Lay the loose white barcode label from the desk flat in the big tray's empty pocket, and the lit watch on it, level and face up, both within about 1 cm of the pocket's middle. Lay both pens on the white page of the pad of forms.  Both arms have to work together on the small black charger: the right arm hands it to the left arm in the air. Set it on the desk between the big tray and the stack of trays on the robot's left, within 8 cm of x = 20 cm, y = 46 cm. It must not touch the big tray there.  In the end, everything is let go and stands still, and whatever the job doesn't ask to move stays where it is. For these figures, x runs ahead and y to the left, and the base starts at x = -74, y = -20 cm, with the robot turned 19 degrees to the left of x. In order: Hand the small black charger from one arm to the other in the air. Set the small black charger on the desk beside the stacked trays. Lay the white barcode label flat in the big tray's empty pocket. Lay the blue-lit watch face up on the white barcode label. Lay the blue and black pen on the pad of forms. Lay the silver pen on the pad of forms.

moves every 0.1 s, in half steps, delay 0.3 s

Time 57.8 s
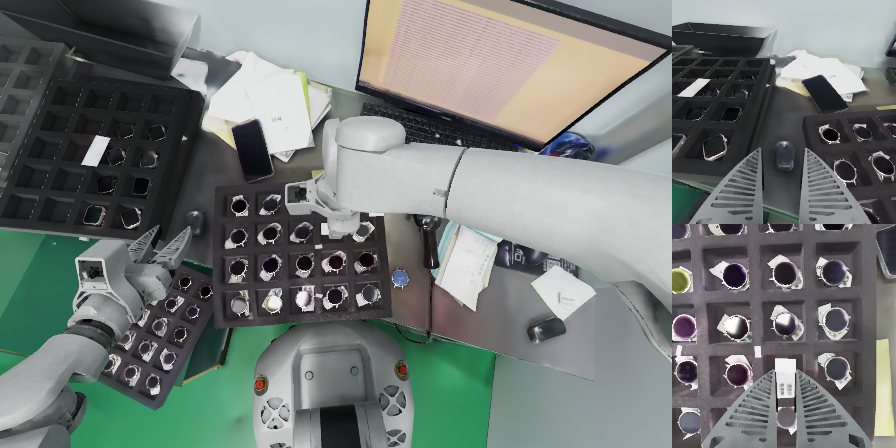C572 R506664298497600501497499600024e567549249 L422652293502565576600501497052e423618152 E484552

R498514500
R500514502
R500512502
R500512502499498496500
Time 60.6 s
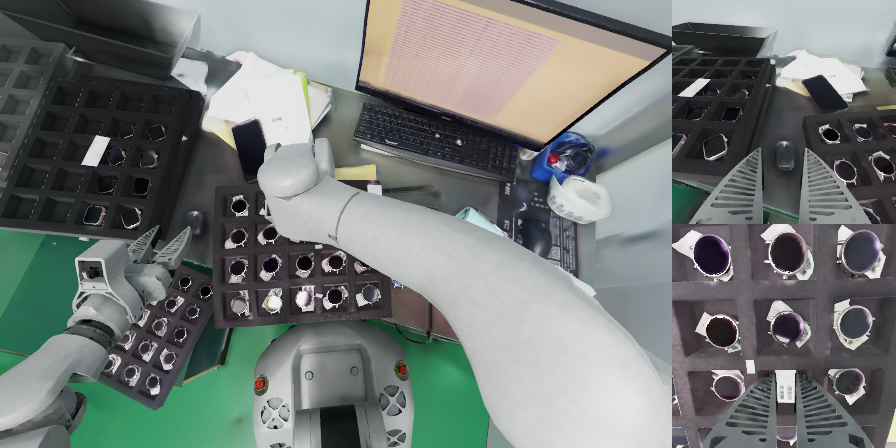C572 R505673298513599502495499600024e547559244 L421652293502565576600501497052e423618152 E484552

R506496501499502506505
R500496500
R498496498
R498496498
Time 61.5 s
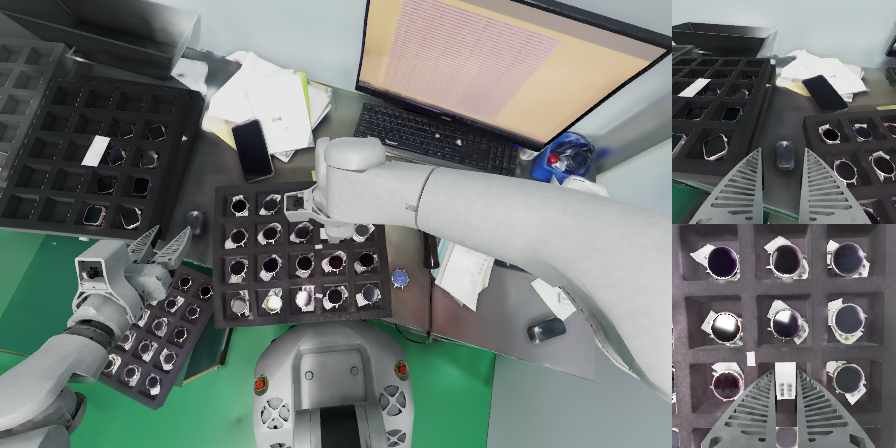C572 R505672298499600501496499600026e563554248 L421652293502565576600501497052e423618152 E484552

R500488500
R500476500
R500470502
R501470506
R501470508
R503470508
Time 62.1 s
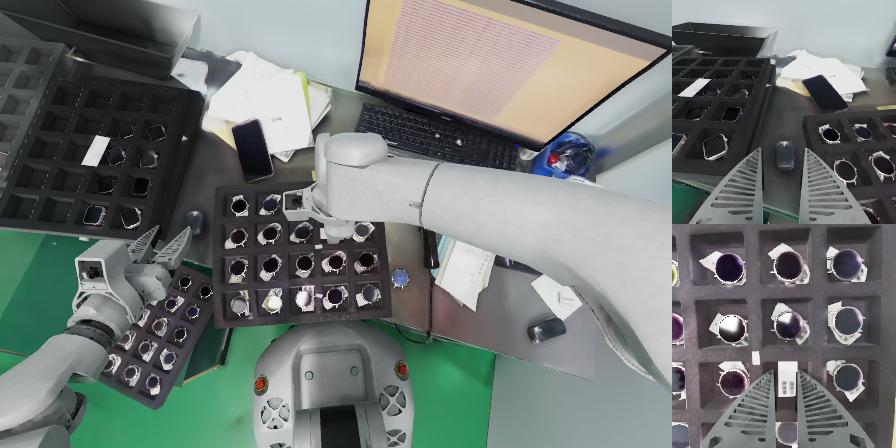C572 R505669297498600500496500600027e563552248 L421652293502565576600501497052e423618152 E484552

R503474508
R501478508502500498520
R501480506502500498520
R501488508502500500511
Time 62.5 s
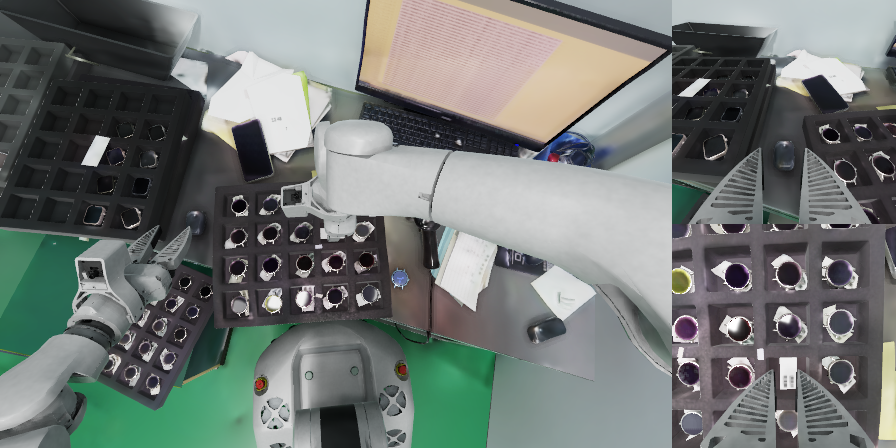C572 R505664297498600500496500600027e564549249 L421652293502565576600501497052e423618152 E484552

R501496506
R501500506
R501500506
R501500508
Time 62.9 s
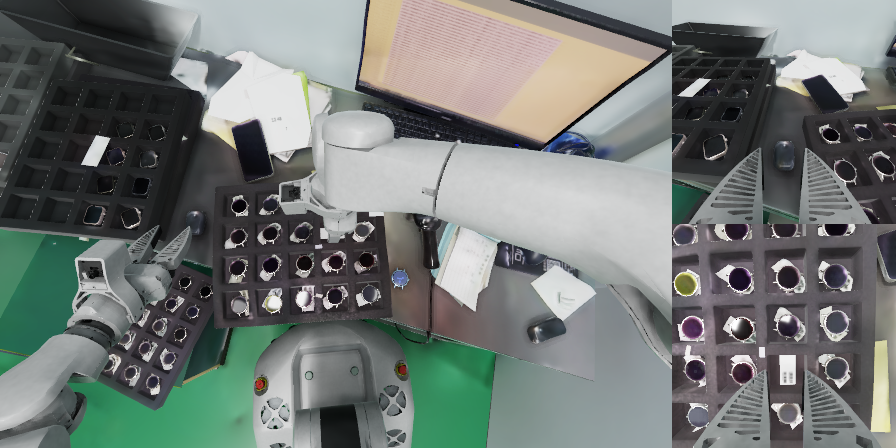C572 R505660297499600500496500600045e564547249 L421652293502565576600501497052e423618152 E484552

R501500508
R501500506
R501502504
R501502504
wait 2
R507500507502498500500e506498501
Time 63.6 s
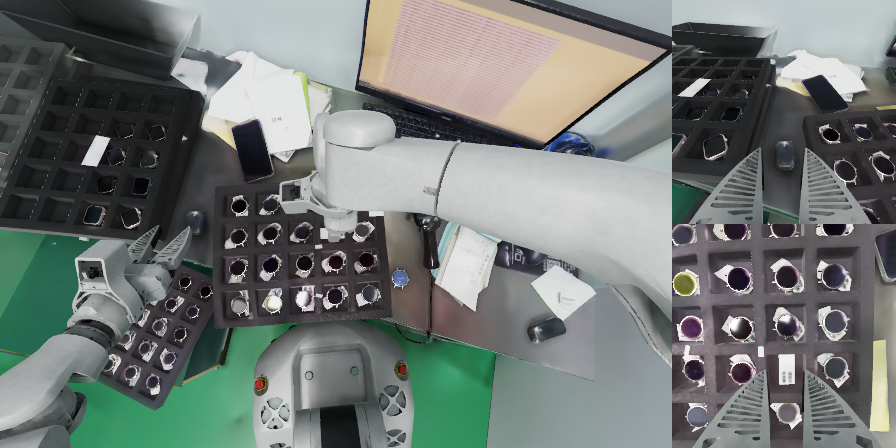C572 R505660297499600500496500600045e565546249 L421652293502565576600501497052e423618152 E484552

R528500520502492502500e529494503
R556500529504482501500e557486503
R582500529505472503500e583478500
R595500513503466506500e604474493
R604498489499462506500e616474481
R602500457493458507500e621478470
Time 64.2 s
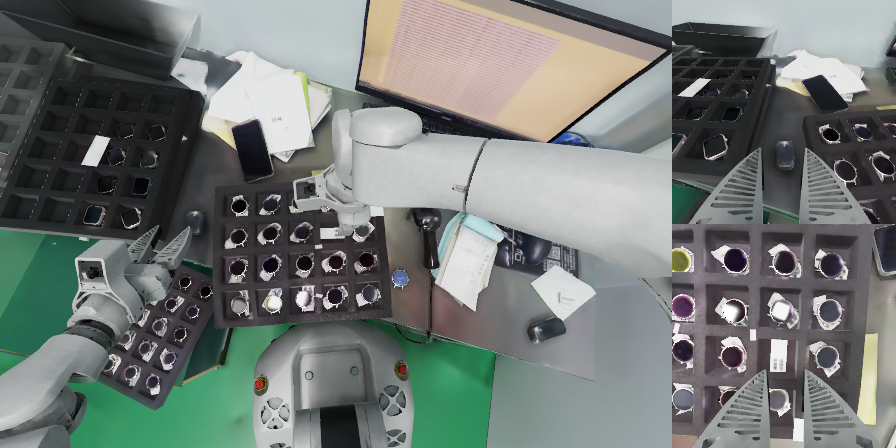C572 R515661302498600504483496598045e575544248 L421652293502565576600501497052e423618152 E484552

R595502426489456510500e619482458
R581502400486458512500e614486451
R563500388486460514500e599492447
R547498393488466514500e581496448
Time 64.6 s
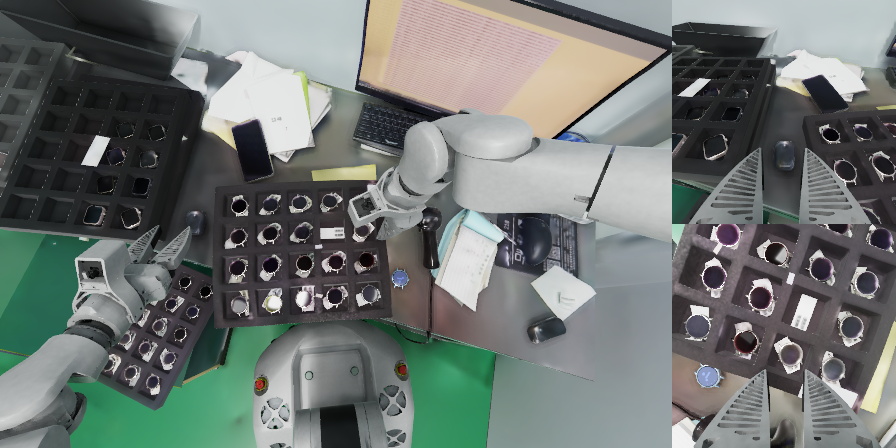C572 R533661297494600501458497591045e594540244 L421652293502565576600501497052e423618152 E484552

R530494410490474512500e560500458
R515494443493484507500e534502474
R506498477496494503500e513502490
R503500493
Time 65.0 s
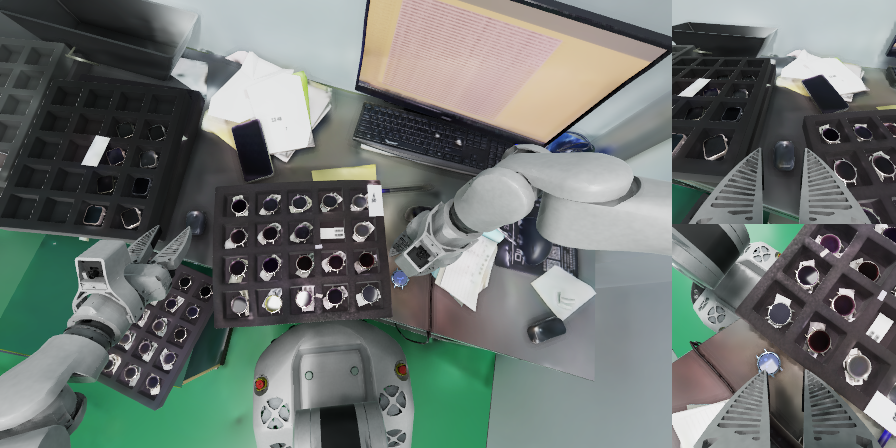C572 R545662274486598489433499575045e613538234 L421652293502565576600501497052e423618152 E484552

hold
hold
hold
hold
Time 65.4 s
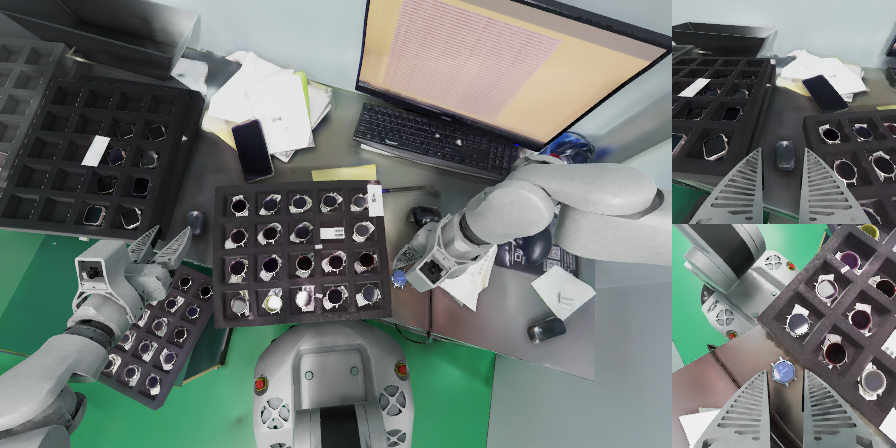C572 R546661271485598487432499573045e616539232 L421652293502565576600501497052e423618152 E484552

R502520498500506500500e500510502
R502554498500516500500e499526504
R505566495498520500500e499532504
R504542489496512499500e499520504
R503516493
R499506496
R498504498
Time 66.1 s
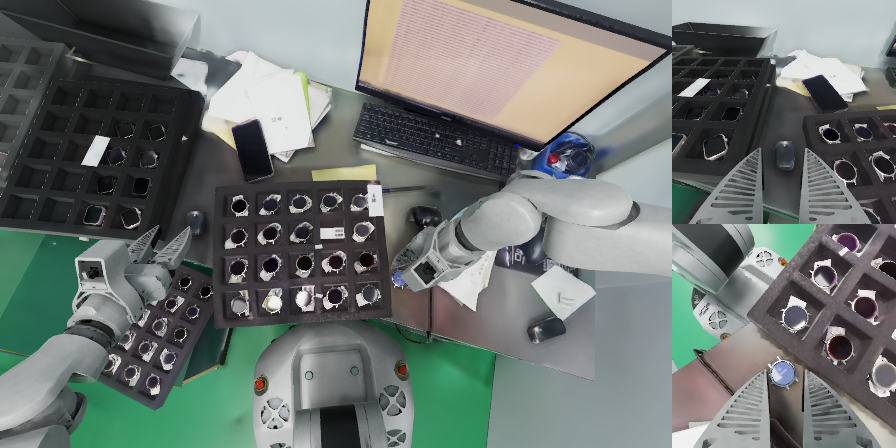C572 R546669271484598489438499578045e616542232 L421652293502565576600501497052e423618152 E484552

R498504498
R500504498
hold
hold
hold
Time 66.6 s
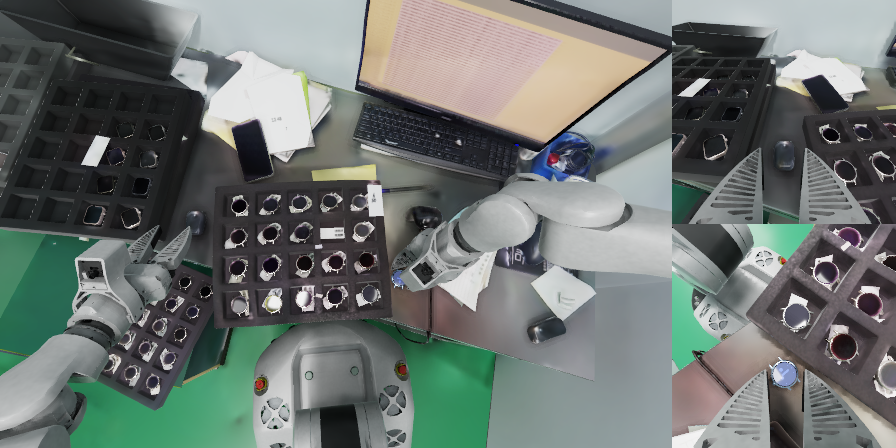C572 R547670271484598488439499579045e615543232 L421652293502565576600501497052e423618152 E484552

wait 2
R498512500500488500500
R498524500500476500500
R498522498500480500500
R499512496500492500500
R500506498
R500504500500498500495
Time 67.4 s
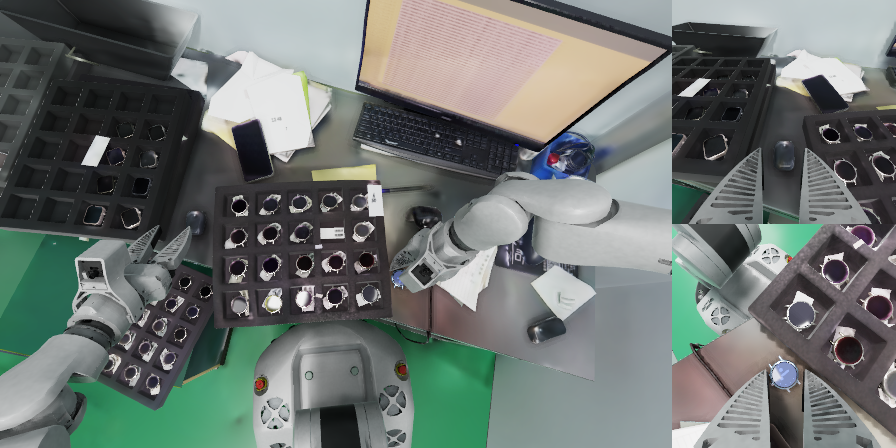C572 R547673271485598487432500573045e614544234 L421652293502565576600501497052e423618152 E484552

R500504500500498500495
R500502500500498500494
R498502500500498502494
R498500500500498502494
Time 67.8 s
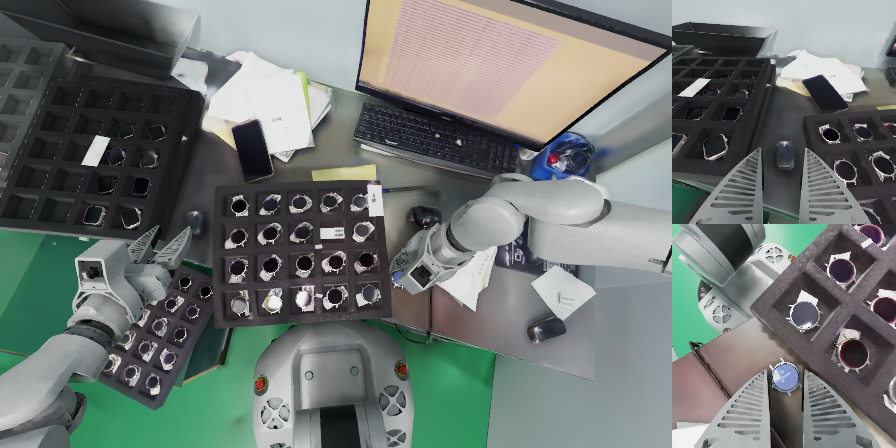C572 R547674271485598486431500573043e613545234 L421652293502565576600501497052e423618152 E484552

R500500502500500500494
R500502502500500500495
R500500502500500500495
R500488500500500500507
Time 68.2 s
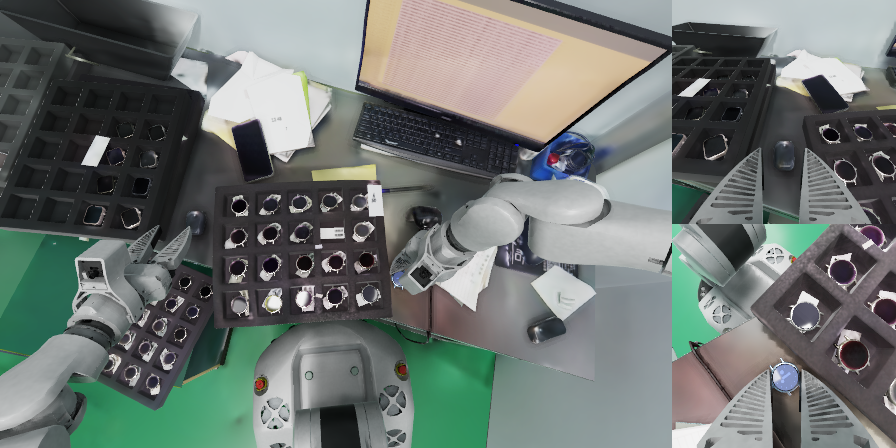C572 R546674271485598486431500572037e613545234 L421652293502565576600501497052e423618152 E484552

R500476500
R501468504
R501466506
R501470504
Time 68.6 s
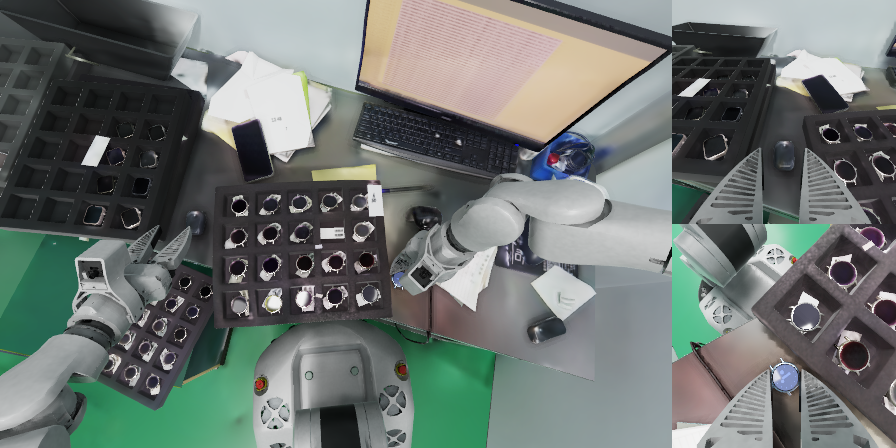C572 R546673270485598486430500572037e614545234 L421652293502565576600501497052e423618152 E484552

R501470504
R501468504
R501466504
R499466504
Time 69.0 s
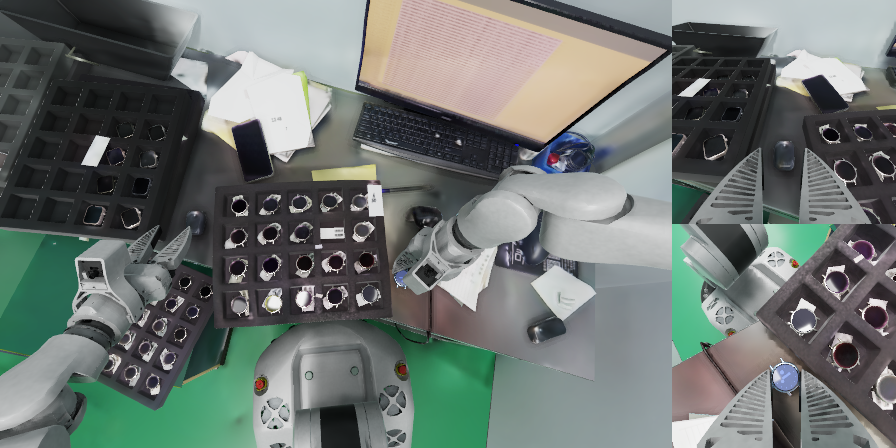C572 R546667270485598486430500572037e615541233 L421652293502565576600501497052e423618152 E484552

R499468504
R499480504
R499490504
R500494502
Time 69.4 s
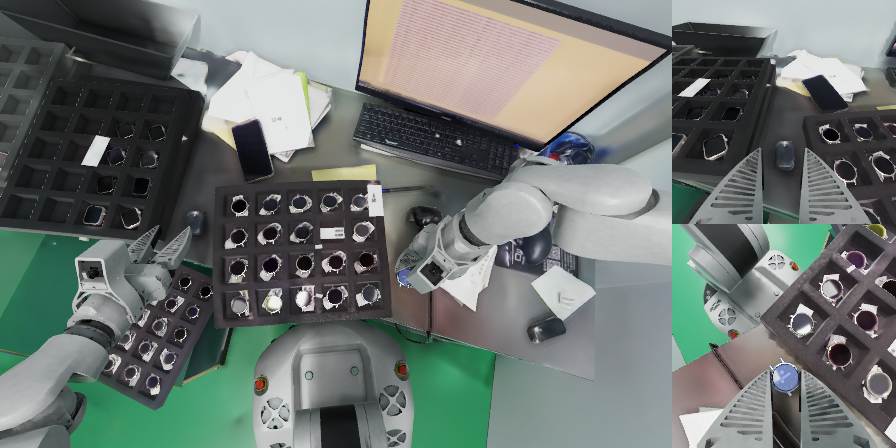C572 R547661270485598486430500572037e616539232 L421652293502565576600501497052e423618152 E484552

R500496502
hold
hold
hold
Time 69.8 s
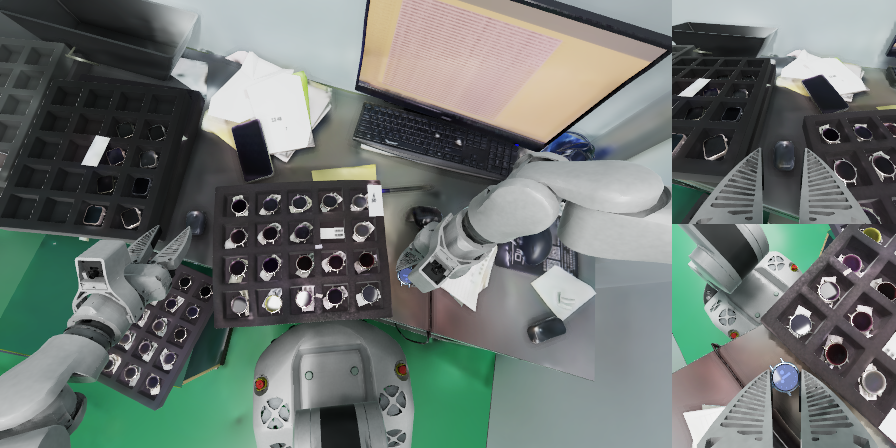C572 R547660271485598486430499572037e616538232 L421652293502565576600501497052e423618152 E484552

R499500506e495500505
R498500523501500496500e482500515
R491500544501498494500e462502531
R477502557499498492500e442508542
R458502564499498492500e425514549
R436502565499496494500e413520551
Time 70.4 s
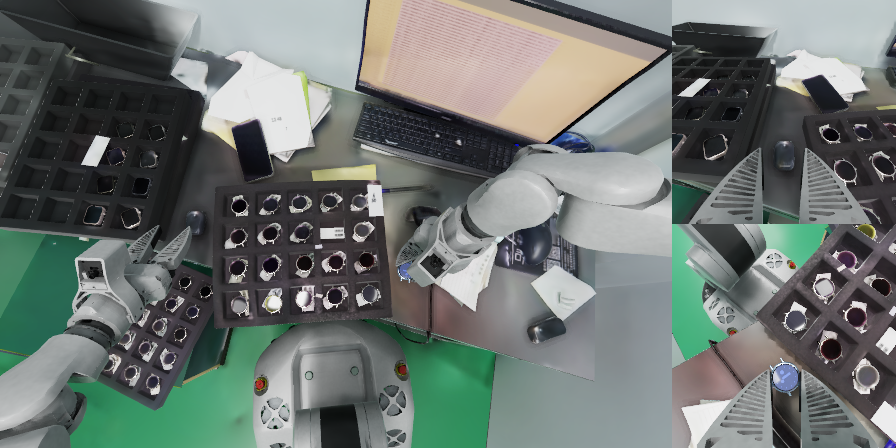C572 R546659275487598487431500572037e613538233 L421652293502565576600501497052e423618152 E484552

R417500560500494498500e404526546
R399498549500492500500e399530539
R386494535499492504500e400534531
R384494521497494507500e406536522
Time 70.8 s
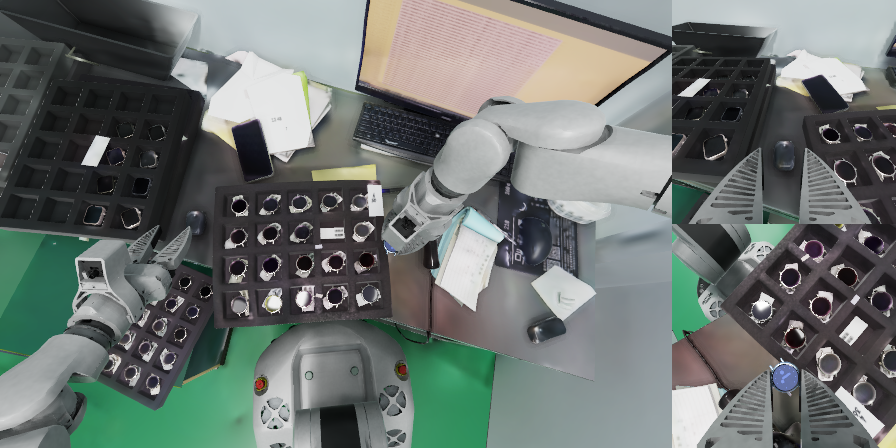C572 R537657289491599488431502572037e599540242 L421652293502565576600501497052e423618152 E484552

R394496509497494507500e417534514
R415500500497494505500e434528507
R446504495498496502500e460520503
R477506494e484510501
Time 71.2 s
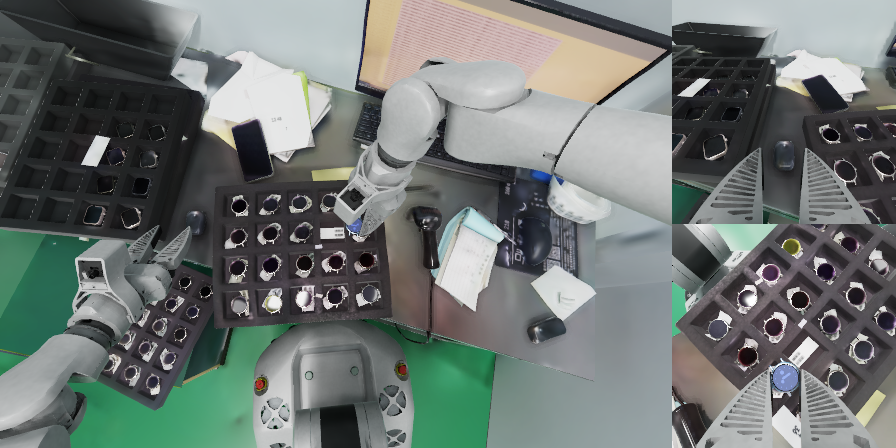C572 R513653298487598487428500570037e580545248 L421652293502565576600501497052e423618152 E484552

R497508494
R501508496
R502508498
R502508498
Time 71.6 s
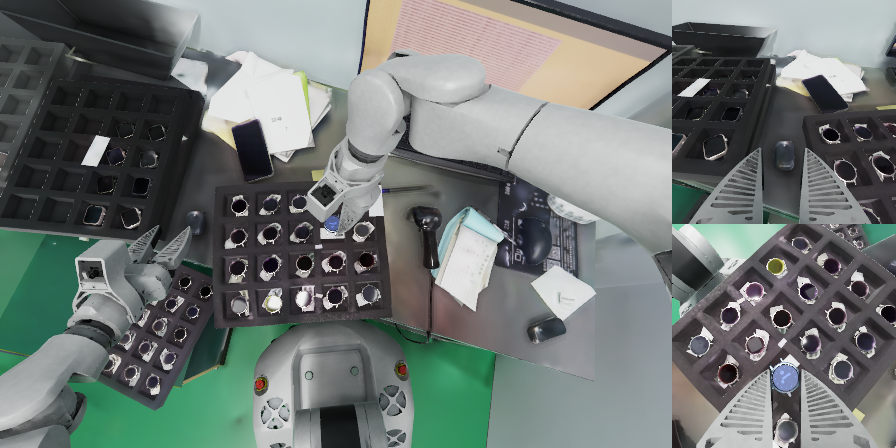C572 R505652298486598486427499568037e574548249 L421652293502565576600501497052e423618152 E484552

R502508498
R504506497
R502506500
hold
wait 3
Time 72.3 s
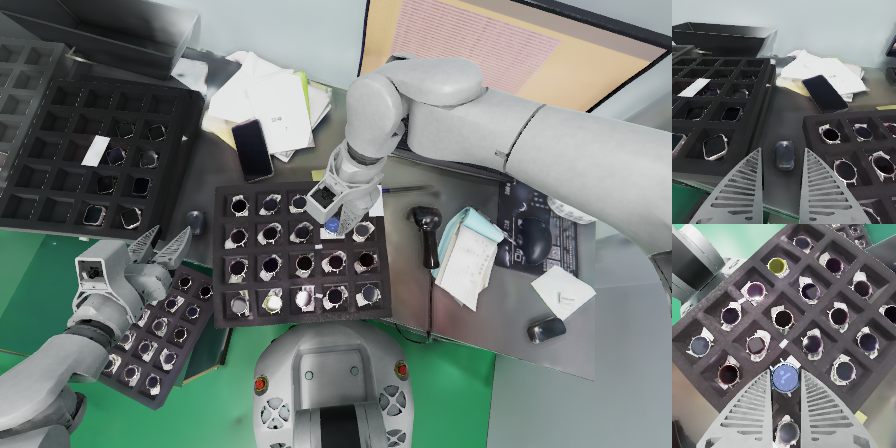C572 R506653297486598486427499568037e573548249 L421652293502565576600501497052e423618152 E484552

R500512500
R500524500
R498530498
R497532496
R497532496
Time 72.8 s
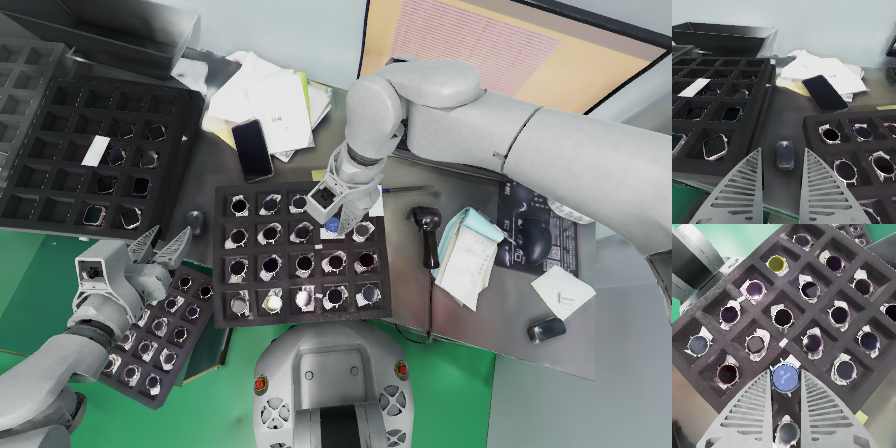C572 R506655297486598486427499568037e573549249 L421652293502565576600501497052e423618152 E484552

R499524496
R500524498
R498528500e488508500
R498532498e486510500
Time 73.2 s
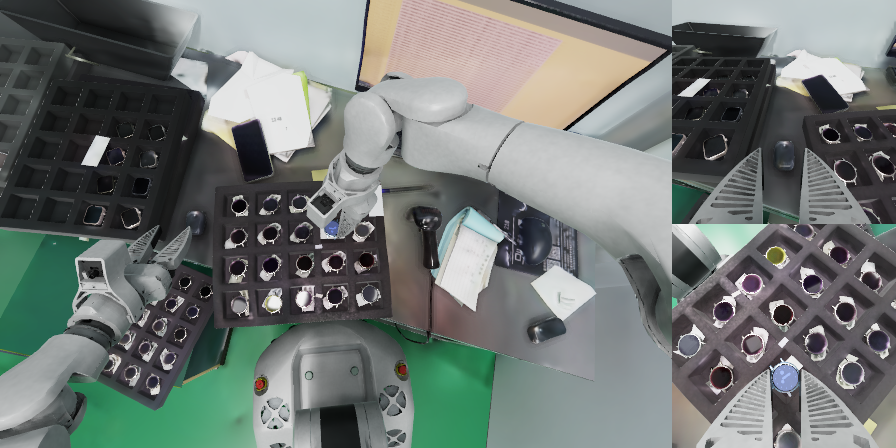C572 R506661297486598486427499568037e572553249 L421652293502565576600501497052e423618152 E484552

R490522500
R493520497
R497520496
R498514498
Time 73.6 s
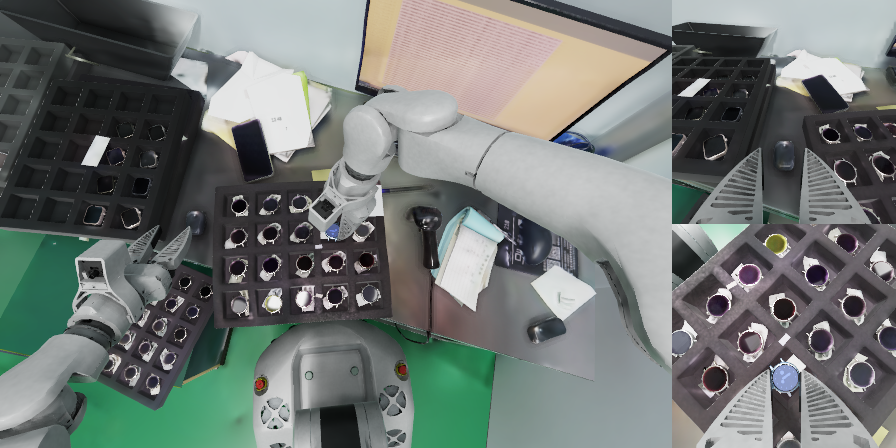C572 R506667297487598487427499568037e570555248 L421652293502565576600501497052e423618152 E484552

R498508498
R500504498498498502514
R500502500498500500506
Re496494501
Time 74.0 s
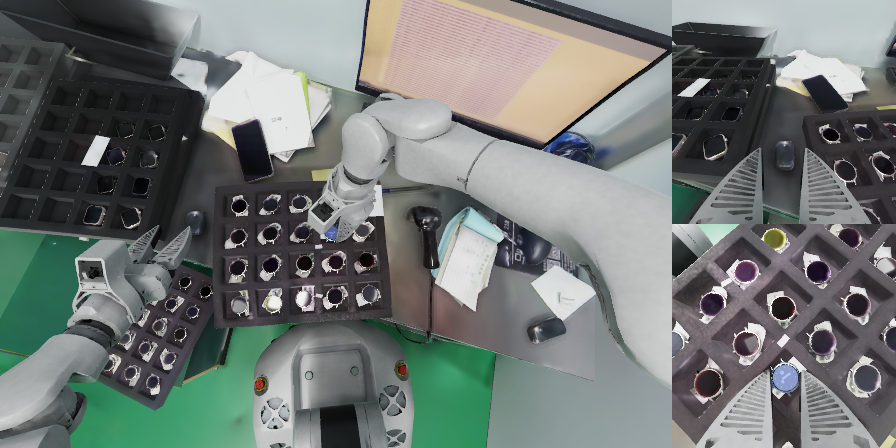C572 R505669297486598486427499568037e569557248 L421652293502565576600501497052e423618152 E484552

Re498490502
hold
hold
hold
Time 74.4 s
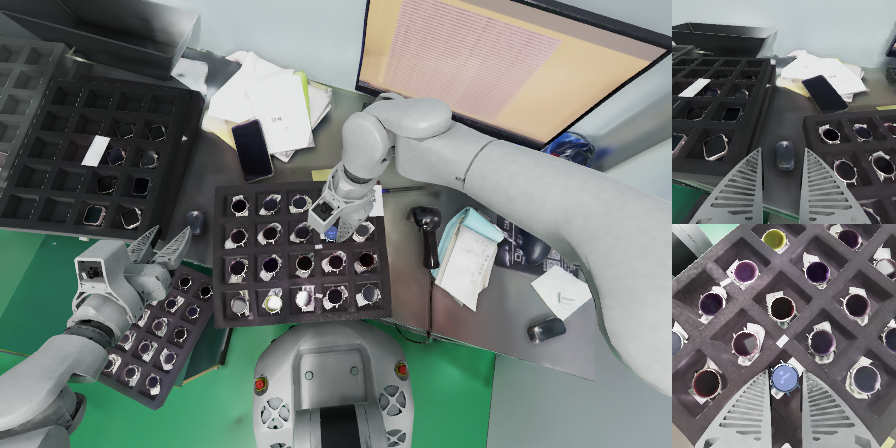C572 R505669297486598486427499568041e568558248 L421652293502565576600501497052e423618152 E484552

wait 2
R500490498
R500478498
R500468498
R500464498500500502495
R498462500500500502495
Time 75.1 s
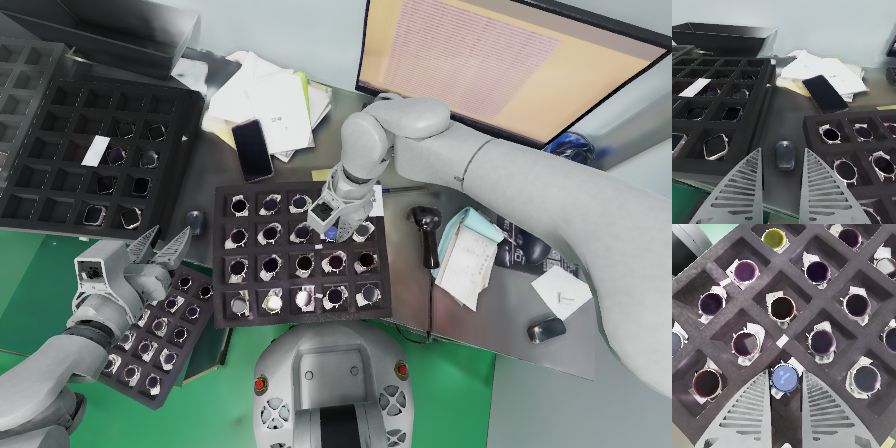C572 R505668297486598486427500568041e569556248 L421652293502565576600501497052e423618152 E484552

R499462504500500500494
R499462506500500500494
R494464503500500502494
R495476505
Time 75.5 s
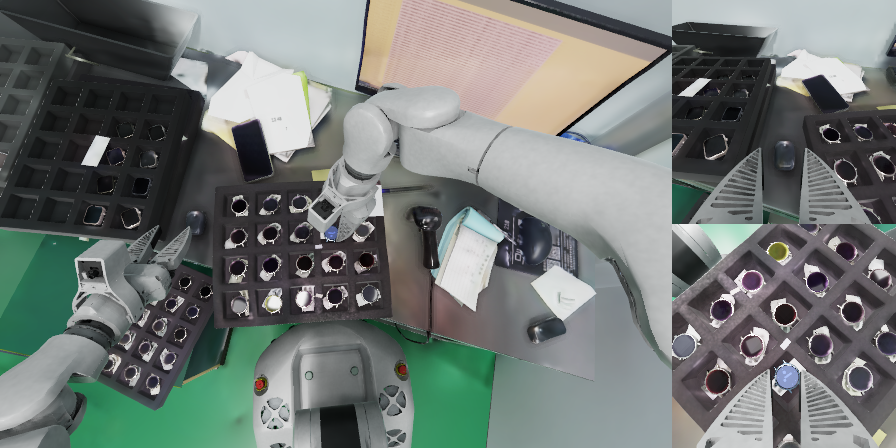C572 R506663296486598485426500568036e570551249 L421652293502565576600501497052e423618152 E484552

R497486505
R496492503e498488500
R494492503
R493490505
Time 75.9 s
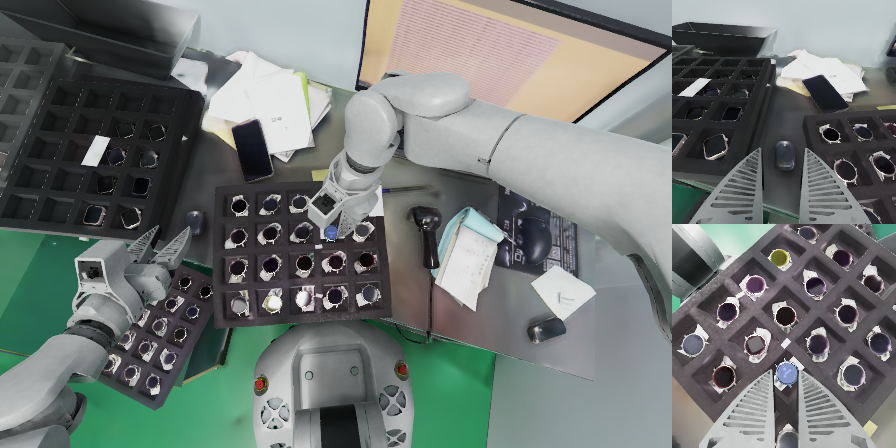C572 R506659296486598485426500567030e571548249 L421652293502565576600501497052e423618152 E484552

R495492505
R498494502
hold
hold
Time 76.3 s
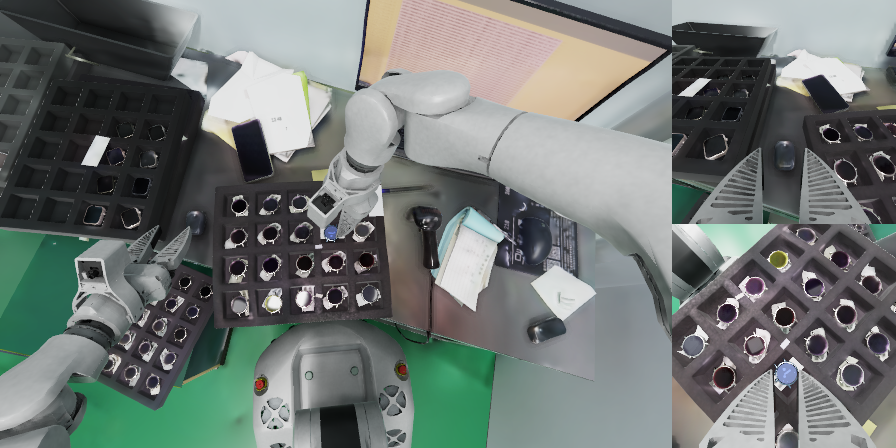C572 R505659296486598485426500568030e571547249 L421652293502565576600501497052e423618152 E484552

hold
hold
hold
hold
